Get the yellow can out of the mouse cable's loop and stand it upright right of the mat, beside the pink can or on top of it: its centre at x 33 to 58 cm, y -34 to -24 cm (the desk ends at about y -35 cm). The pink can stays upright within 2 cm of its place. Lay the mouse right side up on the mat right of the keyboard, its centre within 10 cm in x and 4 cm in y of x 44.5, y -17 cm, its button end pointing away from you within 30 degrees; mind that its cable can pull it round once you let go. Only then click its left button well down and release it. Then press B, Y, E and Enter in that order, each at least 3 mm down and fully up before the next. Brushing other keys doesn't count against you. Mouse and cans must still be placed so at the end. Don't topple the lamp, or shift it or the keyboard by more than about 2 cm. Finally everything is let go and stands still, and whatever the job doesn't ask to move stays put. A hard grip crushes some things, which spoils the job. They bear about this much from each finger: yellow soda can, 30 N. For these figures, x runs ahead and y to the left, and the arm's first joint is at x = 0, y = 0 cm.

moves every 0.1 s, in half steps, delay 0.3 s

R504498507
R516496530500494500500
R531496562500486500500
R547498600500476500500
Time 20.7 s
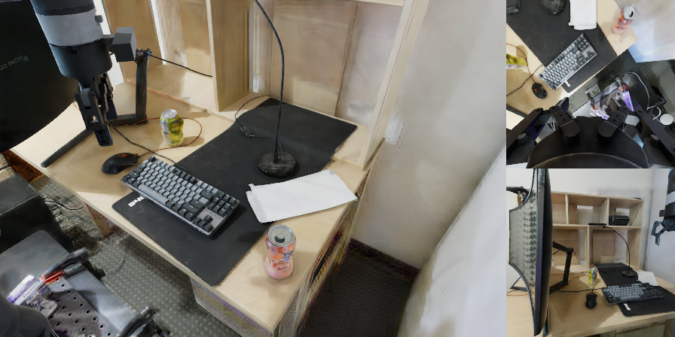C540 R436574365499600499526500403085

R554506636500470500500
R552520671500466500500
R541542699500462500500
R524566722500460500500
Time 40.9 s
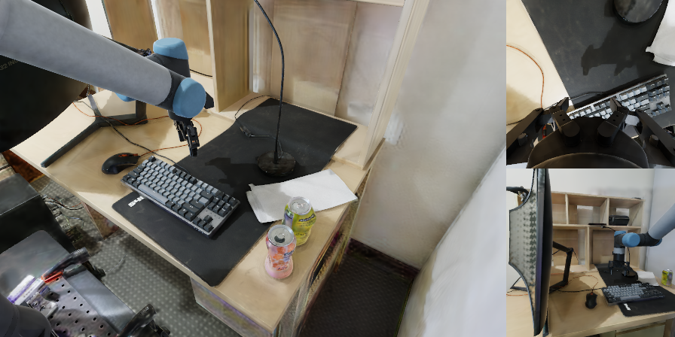C540 R439634435500600500553500415085

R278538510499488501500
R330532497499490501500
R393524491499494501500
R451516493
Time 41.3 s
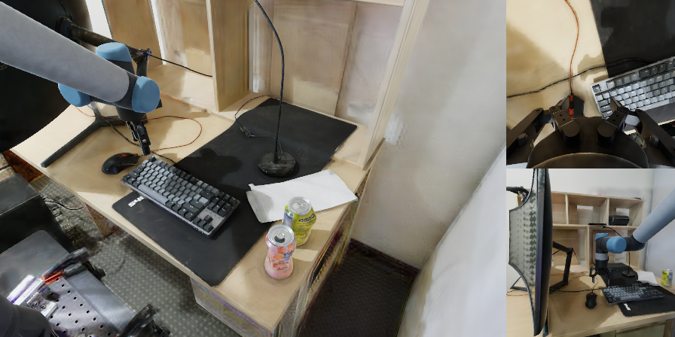C540 R405638439500600500558500419085

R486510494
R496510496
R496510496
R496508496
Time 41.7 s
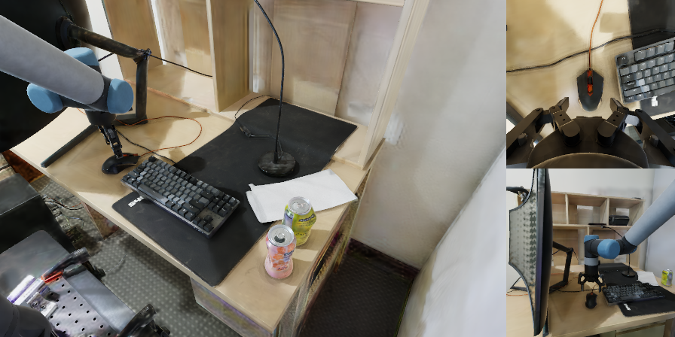C540 R392640439500600500560500420085

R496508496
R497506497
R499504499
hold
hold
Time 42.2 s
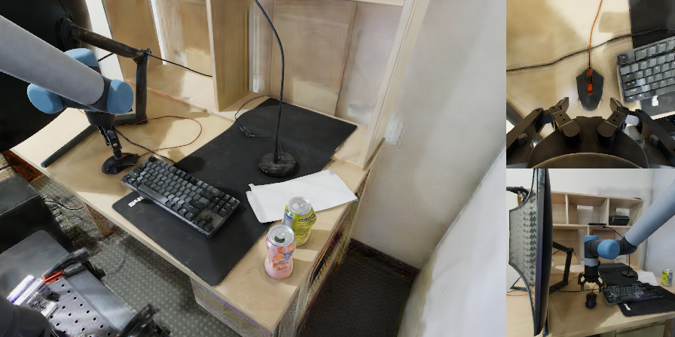C540 R392640439500600500560500420085

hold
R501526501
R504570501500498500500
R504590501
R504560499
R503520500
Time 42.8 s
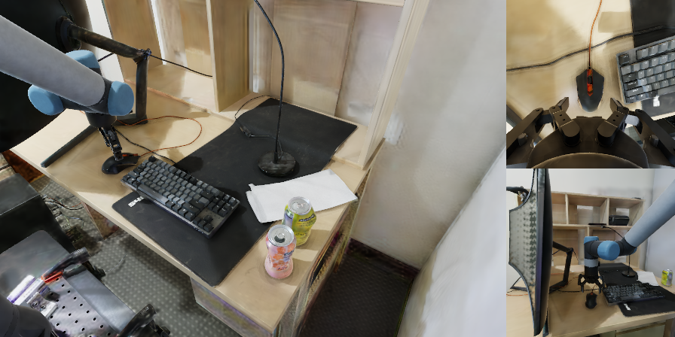C540 R392643439500600500560500420085

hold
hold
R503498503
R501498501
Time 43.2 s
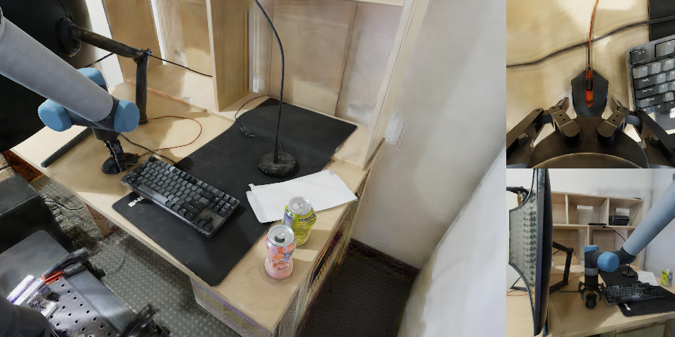C540 R392653439500600500561500421085

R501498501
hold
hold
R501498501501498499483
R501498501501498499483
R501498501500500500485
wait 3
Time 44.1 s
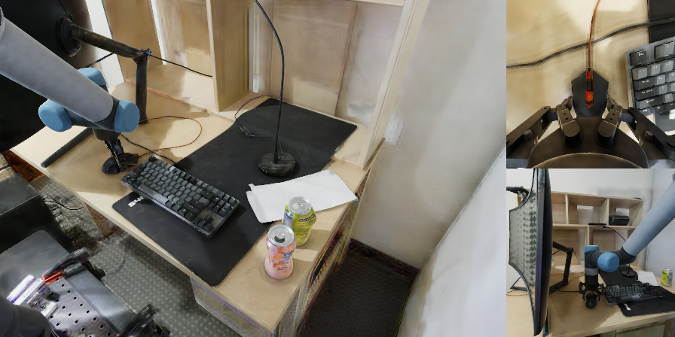C540 R392653439500600500561500421068

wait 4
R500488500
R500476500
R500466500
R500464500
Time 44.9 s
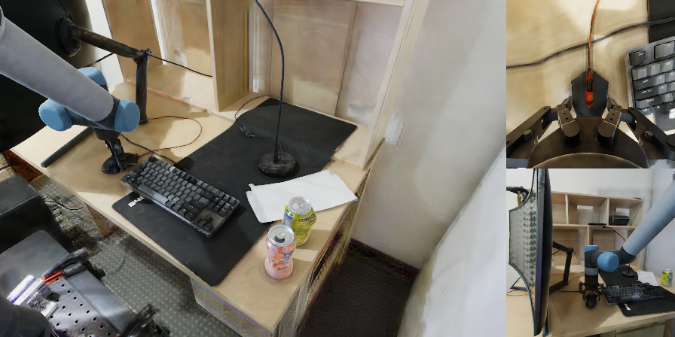C540 R392652439500600500561500421068

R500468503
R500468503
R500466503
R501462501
